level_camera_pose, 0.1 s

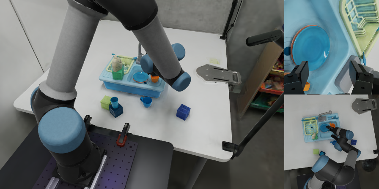R 25 634 848, -44 71 56, -44 -71 55, 52. Camera 792, 0 71 71, 100 0 0
R506658462456571556456429555052

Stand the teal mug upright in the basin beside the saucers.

R508651454456571556456429555052
